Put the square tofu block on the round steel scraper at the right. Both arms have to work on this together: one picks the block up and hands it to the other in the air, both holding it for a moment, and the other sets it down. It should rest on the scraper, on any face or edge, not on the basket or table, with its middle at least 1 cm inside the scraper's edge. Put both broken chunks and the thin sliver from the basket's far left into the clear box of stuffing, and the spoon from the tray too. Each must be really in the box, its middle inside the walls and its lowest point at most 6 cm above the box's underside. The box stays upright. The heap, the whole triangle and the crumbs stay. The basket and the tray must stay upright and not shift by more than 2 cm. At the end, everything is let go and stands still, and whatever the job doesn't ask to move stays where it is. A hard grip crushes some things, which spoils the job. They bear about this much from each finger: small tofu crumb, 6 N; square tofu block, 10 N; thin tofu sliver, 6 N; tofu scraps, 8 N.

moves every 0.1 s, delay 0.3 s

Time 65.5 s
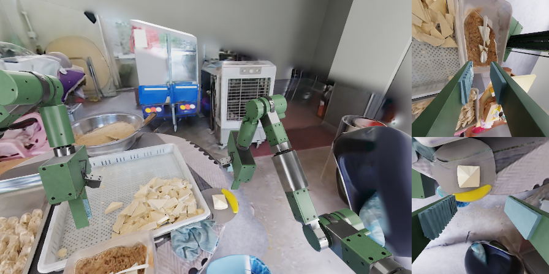C530 R526617381491598519490481598070e569603320 L434596322512595470534467412025e359573327 E500530

done
